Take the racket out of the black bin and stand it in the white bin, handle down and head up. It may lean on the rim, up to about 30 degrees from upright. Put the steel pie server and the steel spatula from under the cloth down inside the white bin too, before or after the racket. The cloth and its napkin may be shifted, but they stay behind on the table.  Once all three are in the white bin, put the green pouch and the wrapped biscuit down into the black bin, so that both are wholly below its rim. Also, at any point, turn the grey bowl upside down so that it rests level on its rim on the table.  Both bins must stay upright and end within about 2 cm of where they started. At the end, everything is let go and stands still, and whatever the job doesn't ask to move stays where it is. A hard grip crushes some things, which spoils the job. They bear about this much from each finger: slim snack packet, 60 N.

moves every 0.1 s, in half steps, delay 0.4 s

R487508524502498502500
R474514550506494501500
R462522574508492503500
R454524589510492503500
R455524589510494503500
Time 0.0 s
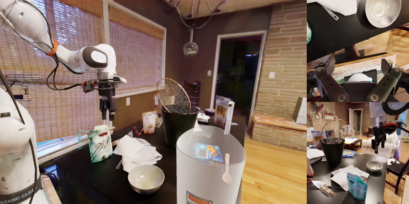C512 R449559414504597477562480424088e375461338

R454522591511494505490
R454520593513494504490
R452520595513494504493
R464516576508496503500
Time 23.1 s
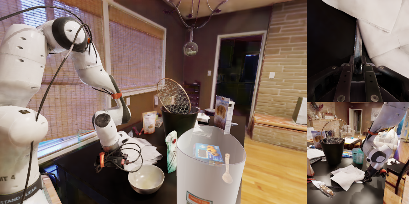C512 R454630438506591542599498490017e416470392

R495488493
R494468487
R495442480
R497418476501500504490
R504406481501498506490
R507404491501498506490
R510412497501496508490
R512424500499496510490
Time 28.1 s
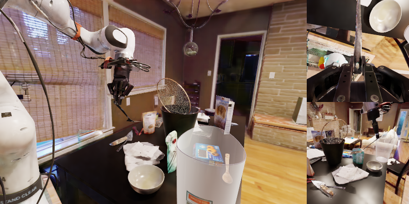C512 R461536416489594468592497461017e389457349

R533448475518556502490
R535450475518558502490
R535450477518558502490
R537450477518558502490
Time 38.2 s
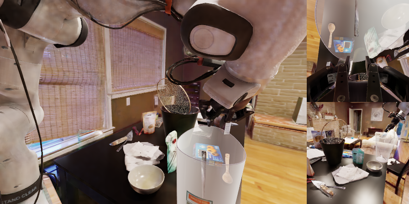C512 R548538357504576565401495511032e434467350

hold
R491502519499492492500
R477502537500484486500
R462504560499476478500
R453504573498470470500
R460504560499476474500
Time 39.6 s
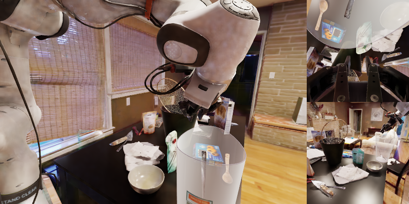C512 R537539376502574567402516485032e420461351

R464526549500476472500
R463532553500474470500
R464534559500472468500
R469530553502476469500
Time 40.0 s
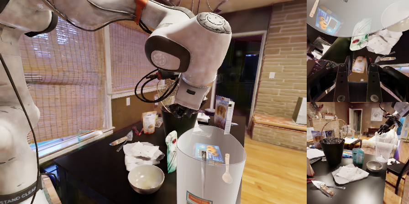C512 R530542386501574568408528471032e414459350

R468532559502476469500
R468536559504474469500
R473532552504478471500
R471536554504476469500
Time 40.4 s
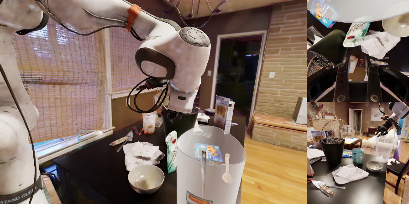C512 R523547394500574567418539457032e409458350

R469540557504474467500
R475536552504478471500
R471538554502476471500
R471542556502476469500
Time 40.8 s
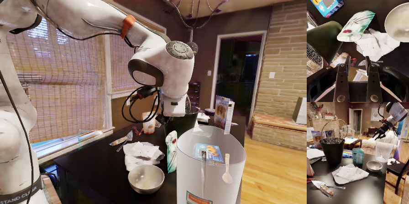C512 R517553403500574567431548446032e406458350

R475536552502478471500
R471540554502476469500
R469544555502474467500
R474538548500478470500
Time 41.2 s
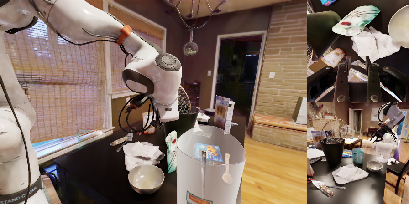C512 R510559411499574567446556437032e404457350

R472542550500476470500
R471544552500476468500
R474540550500478472500
R472546550498476470500
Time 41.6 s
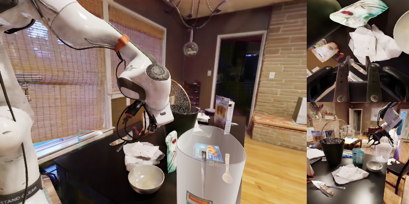C512 R504566420499574567464562431032e404457352

R471550554498474470500
R478548549496476472500
R475552552496476470500
R475554554494474469500
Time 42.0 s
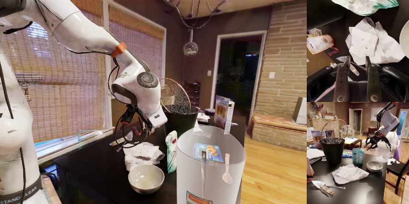C512 R497572428500575567483566427032e404457353

R478550547494478473500
R474552550494476473505
R473554552494474471505
R478548547494476473500
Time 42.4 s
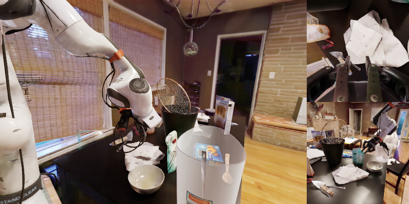C512 R490579435500575566502566425032e404458356

R474550550492474471500
R471552552492472469500
R476546548492476473500
R473548552492474473500
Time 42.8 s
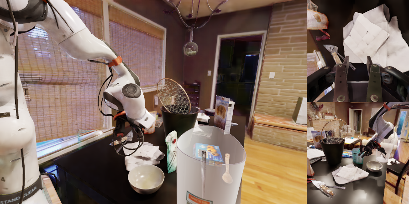C512 R482585443501577564522563425038e406458360

R471548556490472471500
R483542553492476473500
R477544558490474471500
R474548562490472469500
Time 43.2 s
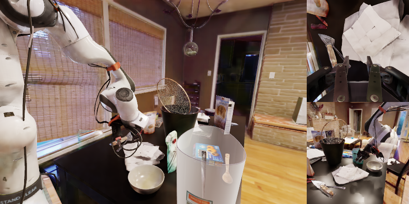C512 R474591449501578562540557428038e408459365

R483542555492478473500
R478546560490474473500
R474550562488472469500
R485542552491476475500
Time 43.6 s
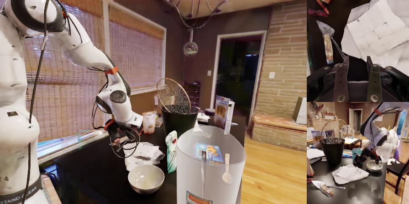C512 R467597456502580559557548433038e409460371

R477548558488474473500
R474552560488470469500
R485544552488478473500
R477548556486474474500
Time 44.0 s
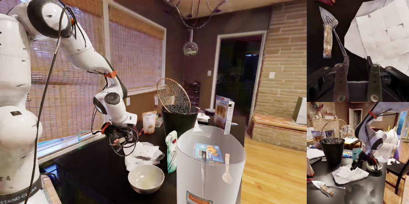C512 R460602462503582557572538442038e410462377

R476552560486470470500
R474554562486468468500
R474558562486468468500
R485560554486472472500
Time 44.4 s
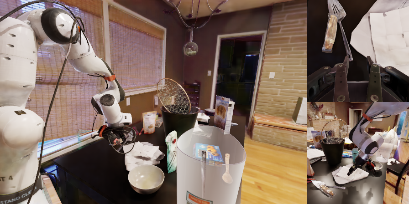C512 R453607469505584554584526452038e410465385

R494562547486476474500
R507562535489484479500
R516558528492490483500
R521552521492494485500
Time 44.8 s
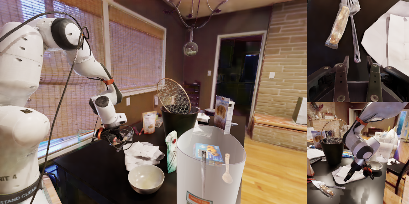C512 R445612476506586551593513466038e409469393

R523540519494498489500
R523534519497500490500
R522528517499500492500
R522528517499500492500
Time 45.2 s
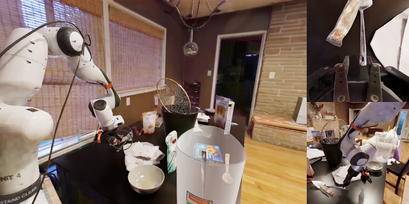C512 R441620479508587548597505475038e406474401

R522528517501500494500
R521528517
R521528517
R521522517501500494500
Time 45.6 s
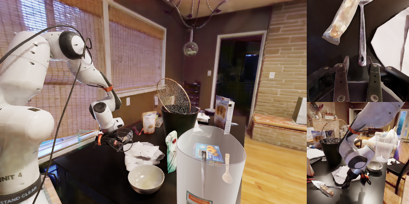C512 R441624479509588547597503476038e405477405

R521516519501500494500
R519510520501500494500
R519508520
R521508517
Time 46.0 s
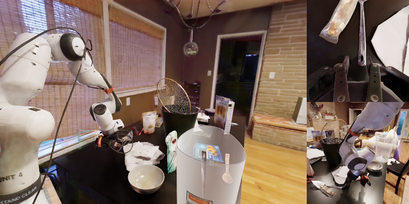C512 R441626479509588547597503476038e404478407

R520508515
R518508514
R511508509
R505506505
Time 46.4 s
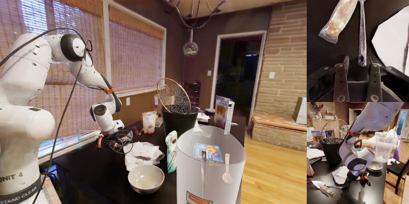C512 R442627480509588547597502476038e404479408

hold
hold
hold
R500496498
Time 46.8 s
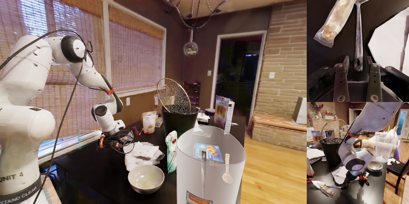C512 R444628481511587547597500476038e404480409

R500496498
R500496498
R498496498
R498496498
R498496498
R498496498
R498496498
R498496498
R498496498
R498496498
R498498498
R499498496
R499500496
R499500496
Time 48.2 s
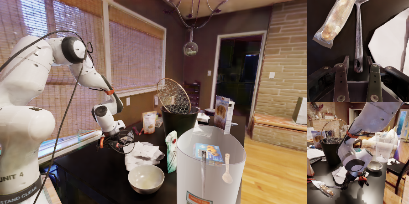C512 R444628482512587547597500476038e404481410

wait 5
R500504500
R500508498
R500512498
R500514500
R500516502
R502520502
R503522504
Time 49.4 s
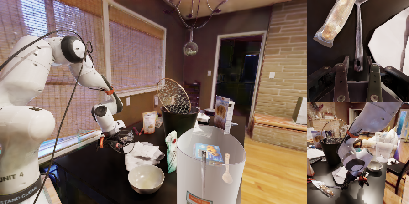C512 R444628481512588547597500476038e404481409

R503526504
R504528503
R506528503
R506524503
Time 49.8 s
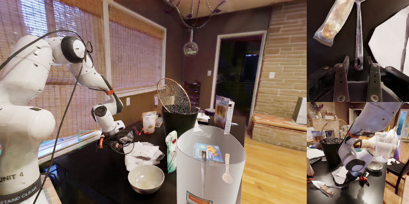C512 R444629481511588547597500476038e404481409

R507520505
R507518505
R507518505
R505518505498500498462
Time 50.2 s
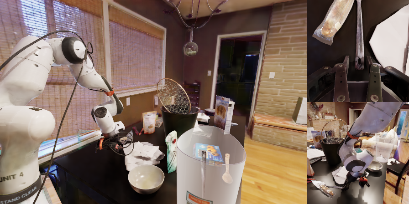C512 R443630481511588547597501476038e404481410

R505518505498500498462
R503518506498500500465
R499520504498500500475
R497520504498500500482
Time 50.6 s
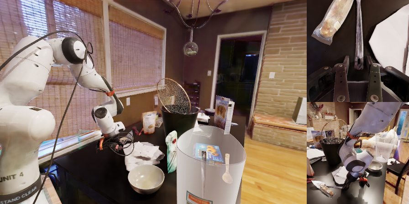C512 R444630481511587547597501476036e404481410

R497520504498500500482
R497520504498500500482
R497520504
R497520504
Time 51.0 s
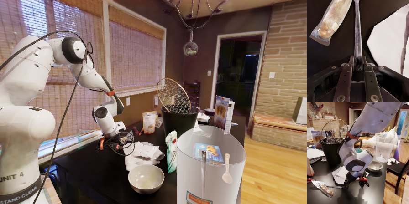C512 R445630481512587547597500476018e404481410

R497520504
R497520504
R499512504
R503504504
R514496502
R528490500
R540472499
R550456495
R546430494
R537406491501504504490
R531392490503504508490
R528386484506504511490
R529392476506506513490e513432399
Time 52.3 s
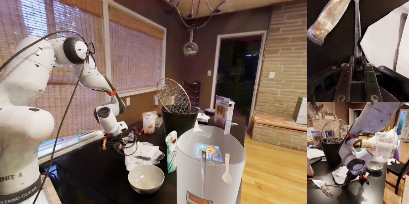C512 R449629480511588547597500477018e407481409

R530400470506508515490e499436403
R524406469502508518490
R516410470501508520490
R514408472499508522490
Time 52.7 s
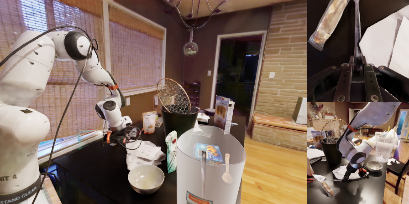C512 R454619480508588547597504476018e413476401

R514404472497510521490
R518400471493510521490
R520396471489512520490
R520390471482514519490
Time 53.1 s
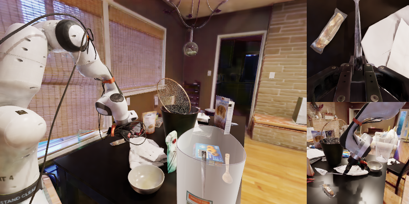C512 R460609477502588547596512473018e414469391

R519388473476516517490
R517380476470520514490
R520374483467522510490
R522368487460526505490
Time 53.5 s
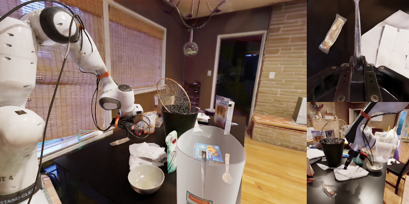C512 R464598475495590542593520469018e412464382

R522366487456526502490
R522370487453528498490
R525374489453530494490
R525388491456528490490
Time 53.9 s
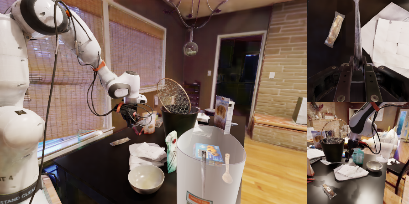C512 R466583472490595528589522459018e409461373

R523400493460526489490
R522434499472520490490
R521464505483514490490
R521486507489510491490
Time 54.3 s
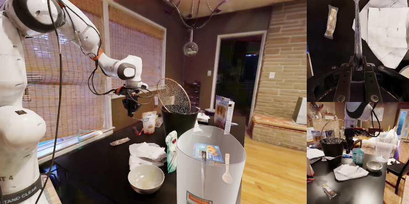C512 R467565469489599507583513446018e408460371

R519494506493506493490
R517492504495506493490
R515488504495506493490
R510486503497504494490
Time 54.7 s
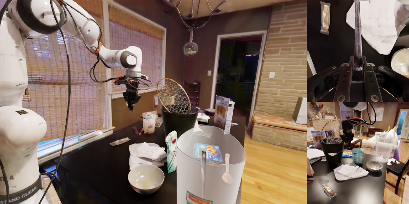C512 R467556468491599495579504439018e408460372

R506490503
R502494502
hold
hold
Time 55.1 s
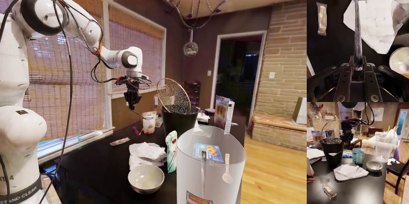C512 R469556468493600493578502438018e409461374

hold
hold
hold
hold
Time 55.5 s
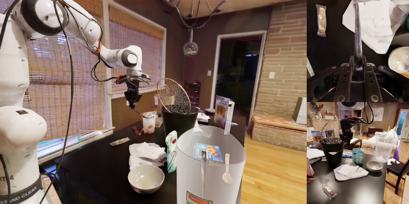C512 R469555468494600493578500437018e409461374

hold
R505490477500508502490
R509480458501516504490
R512466436501526506490
R511452420503534506490
R503458433505526505490
R500454423505532507490
R499452415505536507490
R508444406507546507490
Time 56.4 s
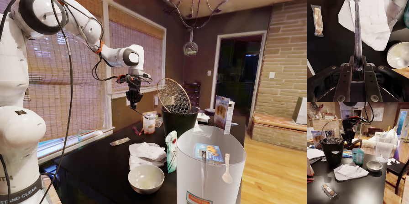C512 R472553464492599492572500431018e409461372

R515438399509550507490
R521432398511554507490
R523432400511554507490
R528432405511556505490
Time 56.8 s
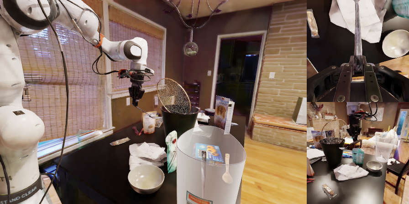C512 R476546453490599492560500420018e407459365

R530432409511556505490
R533434415510556503490
R538432420510556503490
R540430426510556501490
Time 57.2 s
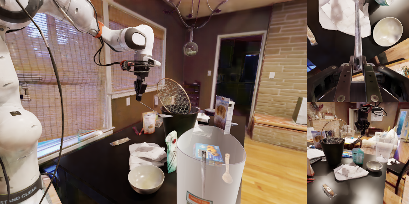C512 R483535437489599497537501407018e403458357

R543432430510554501490
R545436433510554503490
R546440435510554503490
R548446439511556505490
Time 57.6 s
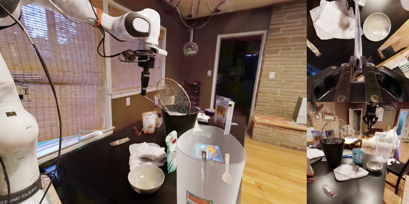C512 R490525423490599503509504400018e400457350

R549452443511556507490
R549462447513554510490
R552470451514554512490
R557484456516554514490
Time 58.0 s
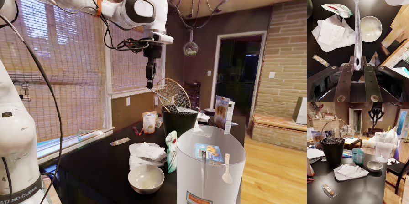C512 R498516411493599507481506402018e399457348

R559496458516554516490
R559508462517552518490
R560516464519552518490
R560526466519550520490
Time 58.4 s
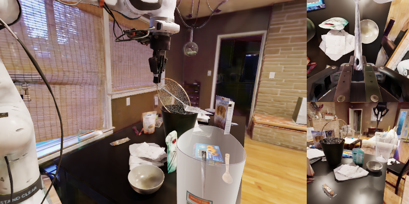C512 R506510400493599513455509411018e400457347

R558532468521550519490
R560540468523550519490
R564548467524550517490
R568554467524550515490
